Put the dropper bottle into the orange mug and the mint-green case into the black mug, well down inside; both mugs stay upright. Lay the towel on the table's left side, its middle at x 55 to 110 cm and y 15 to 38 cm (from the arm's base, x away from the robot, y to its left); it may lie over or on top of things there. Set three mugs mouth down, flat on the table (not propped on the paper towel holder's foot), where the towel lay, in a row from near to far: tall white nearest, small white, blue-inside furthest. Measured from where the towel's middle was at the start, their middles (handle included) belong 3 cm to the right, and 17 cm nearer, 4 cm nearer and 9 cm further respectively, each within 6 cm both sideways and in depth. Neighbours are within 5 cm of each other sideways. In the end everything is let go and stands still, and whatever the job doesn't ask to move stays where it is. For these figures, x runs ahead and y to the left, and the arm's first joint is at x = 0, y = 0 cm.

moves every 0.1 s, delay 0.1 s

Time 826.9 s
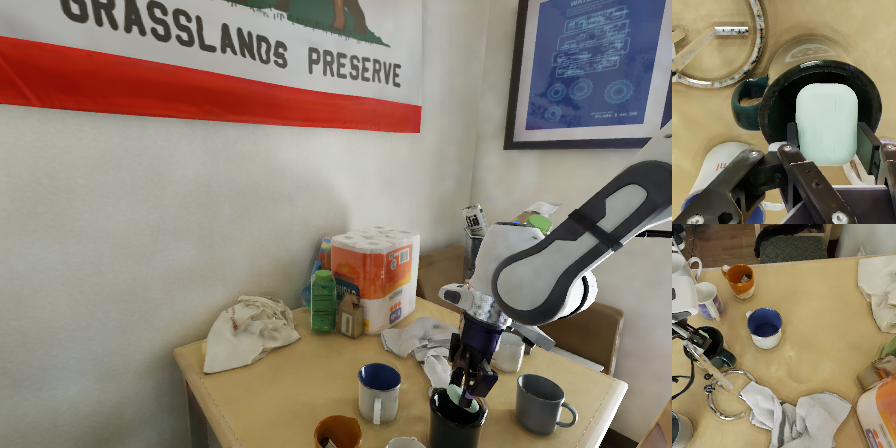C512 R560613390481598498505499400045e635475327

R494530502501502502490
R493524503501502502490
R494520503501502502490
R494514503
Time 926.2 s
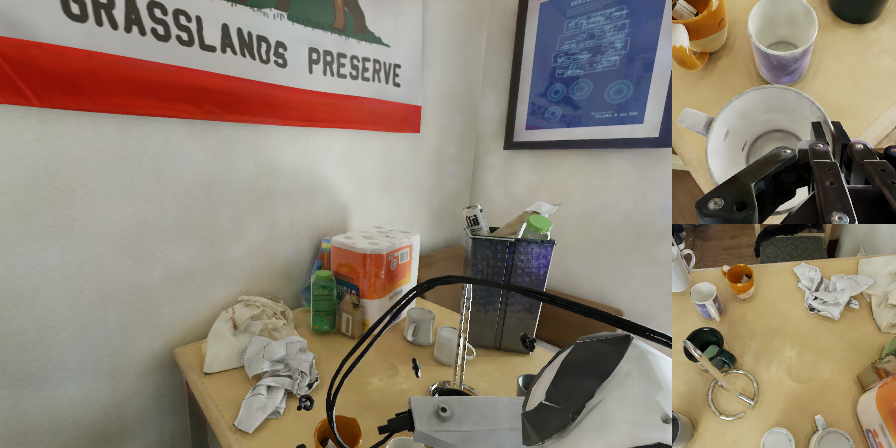C512 R537603330502581558600499498010e622470302

R532431539494512502490
R541442547492515503490
R548456553489517504490
R551466555487517505490
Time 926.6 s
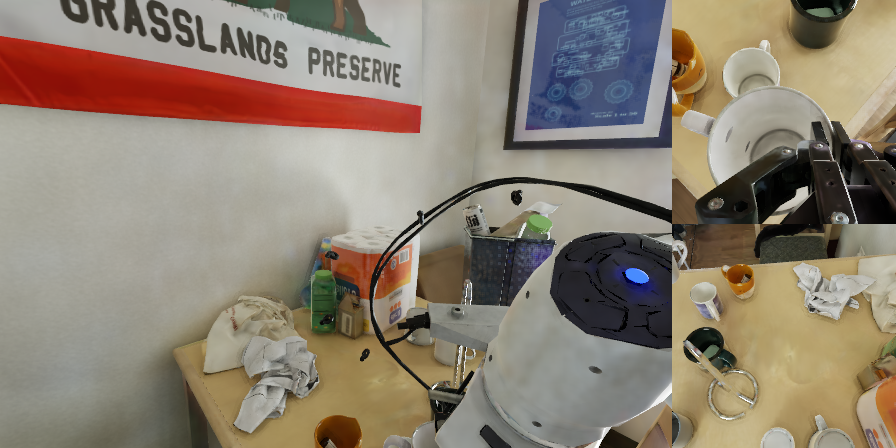C512 R546585338510586550598498482010e637464285

R553476555485517506490
R553483554484516507490
R553489553483516508490
R553492553483515509490
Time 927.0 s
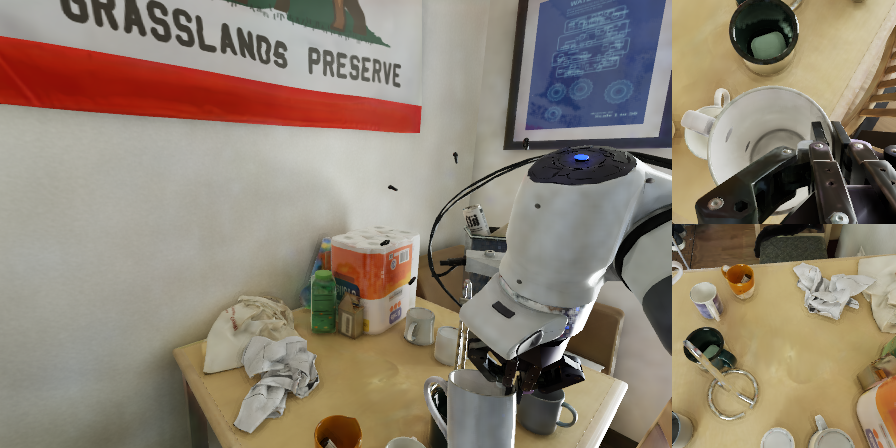C512 R563578354514593534593499462010e646464278

R554495552482515510490
R555497551482514510490
R556499551483514511490
R557501550483514511490
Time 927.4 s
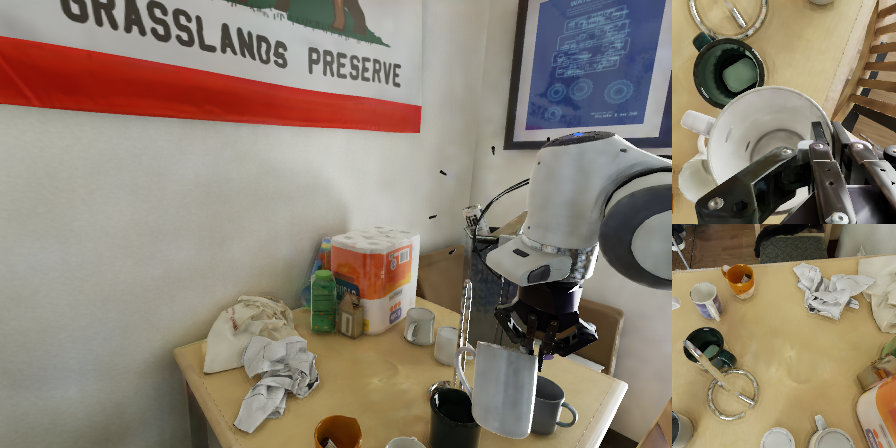C512 R580576369508599515584501446010e650463280

R557504549482514511490
R557506550482514512490
R555509552482514512490
R555512554482514513490
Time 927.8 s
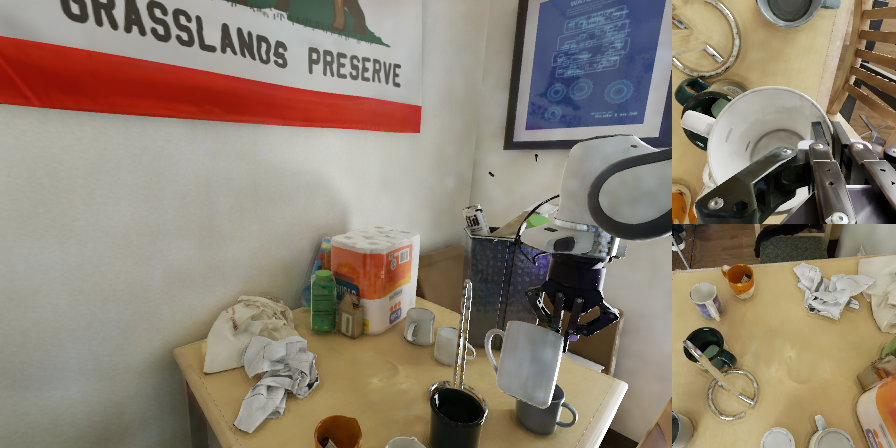C512 R601577382494600497572503431010e652463286

R555516555483514514490
R555519556483514515490
R556522556484514515490
R557525556485514516490
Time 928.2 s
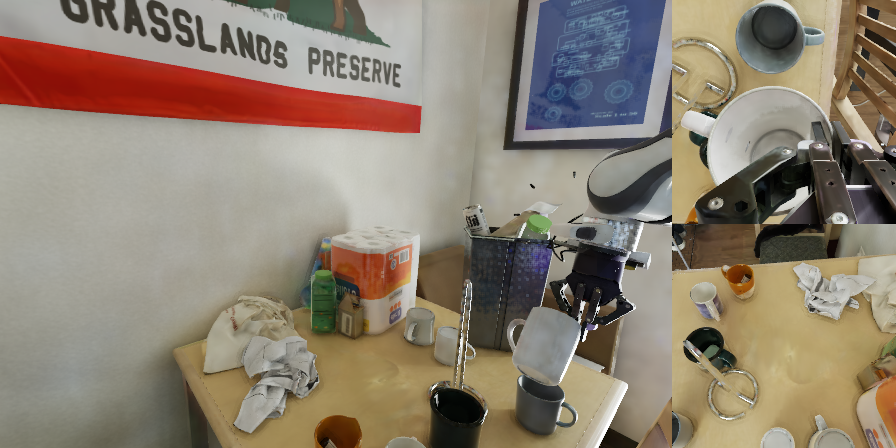C512 R616580393478597487560503420010e652464296

R557529555486514516490
R558532554486513517490
R558537552487513517490
R558540551488514518490
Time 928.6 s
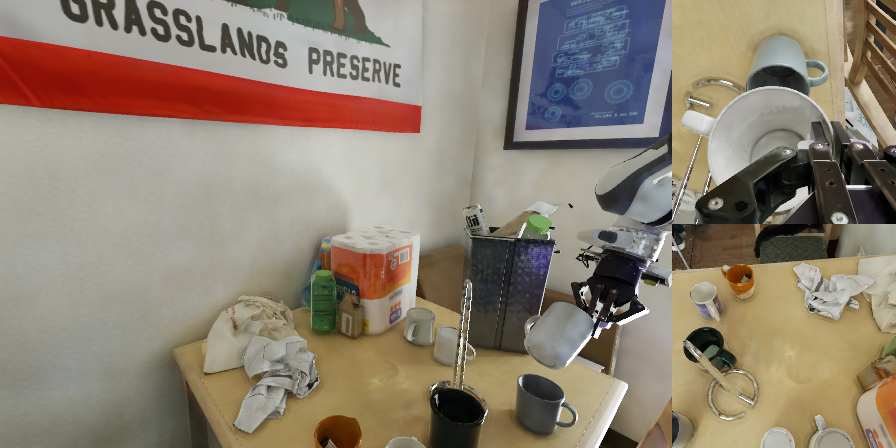C512 R633586406459590482544502410010e652467314

R557546549490514518490
R556551547491514519490
R553557542492513518490
R550562539493513517490
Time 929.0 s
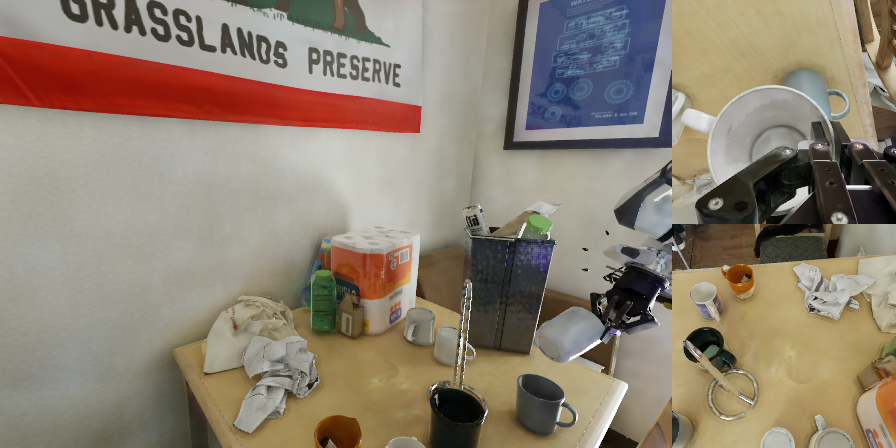C512 R651598419439578486524502403010e657479335

R541563531494510515490
R531563525496508513490
R518557517497504510490
R509550511498501507490
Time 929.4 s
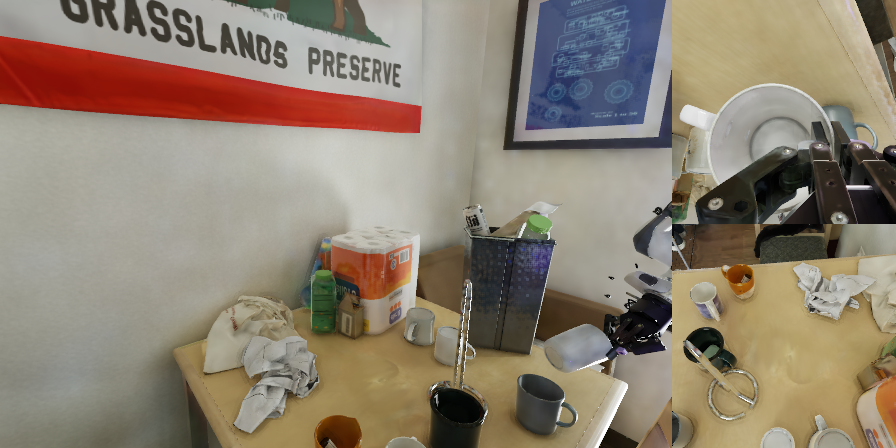C512 R662612426430571492512500401009e663490348

R502534506499498506490
R500520504499497504491
R501510503500497504491
R502506502500498504491
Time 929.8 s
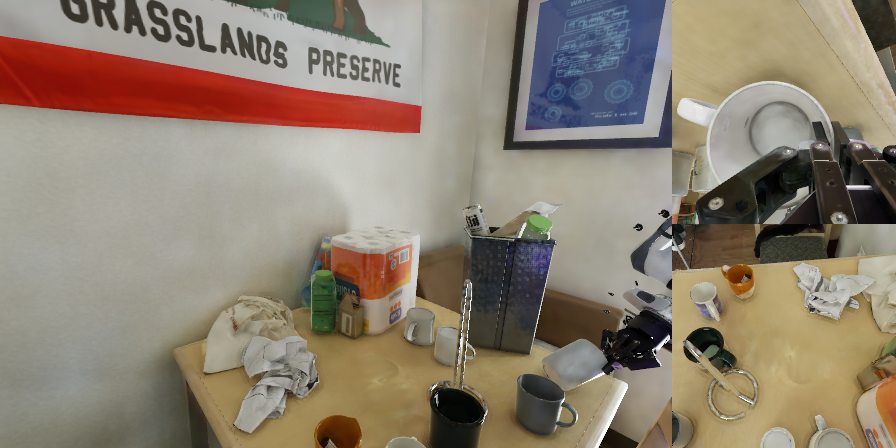C512 R663622428428569492510499401009e665498354

R503506500500498504491
R503507498499498504491
R502507497499498503491
R502507498
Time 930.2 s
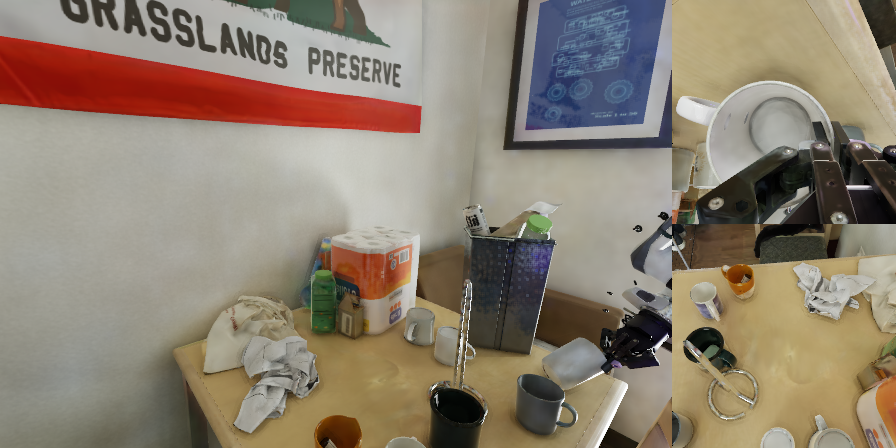C512 R663621428427568492511500401009e666499354

R501506499
R500506499
R500505498
R499505498
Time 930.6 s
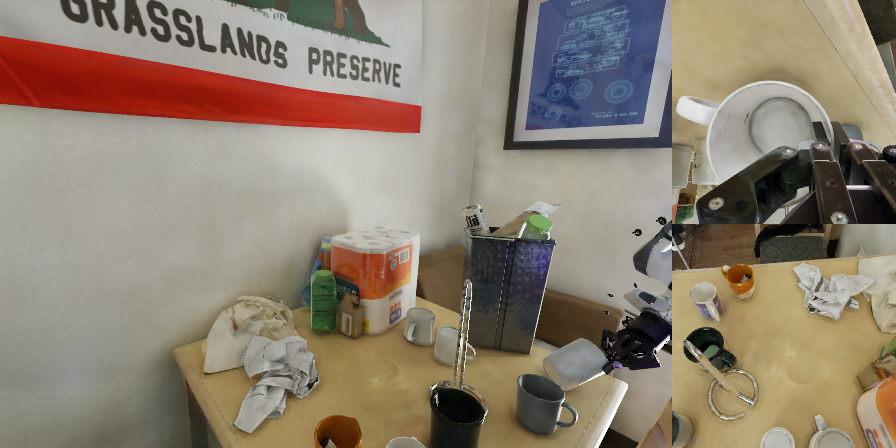C512 R664622429426566491512500401009e667500355

R499505498
R499505498
R499505498
R500505498
R500505498
R500505498
R500505498
R500510498
R500515498
R501518498
R501520499
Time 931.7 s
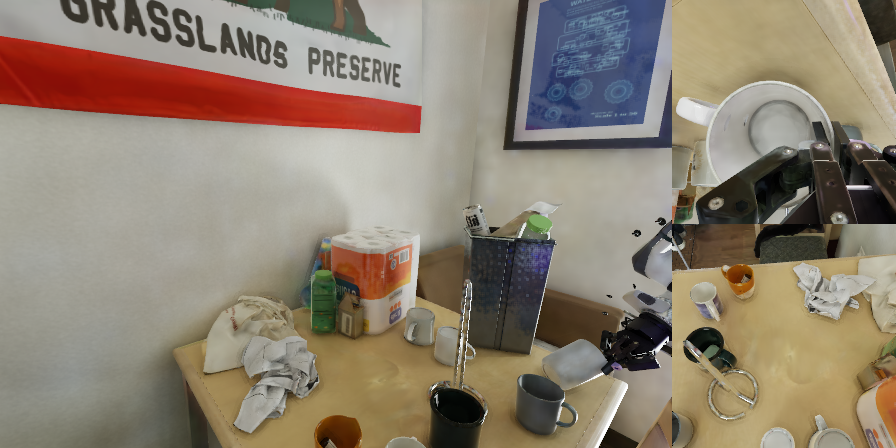C512 R663623428426566491512500401009e667501355

R501518500
R501516501
R502510502e508505501
R502506503e508503500
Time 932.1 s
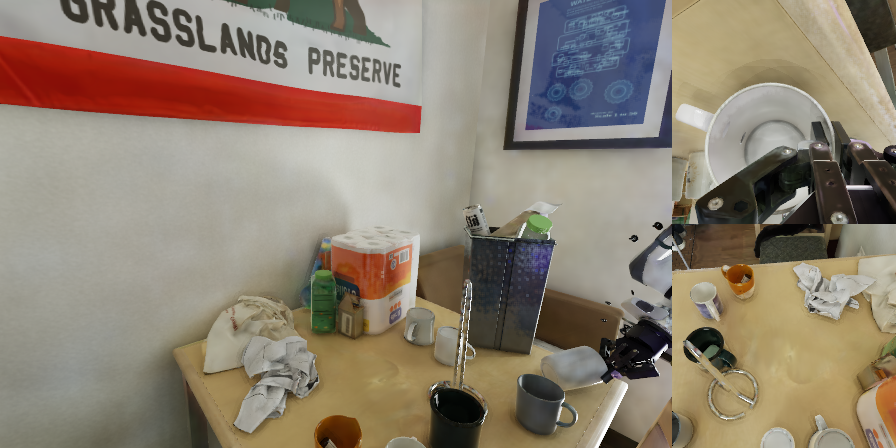C512 R663628427426567490513499401010e668503357

R503502504
R505499503
R506498502500500500521
R506497502500500499521
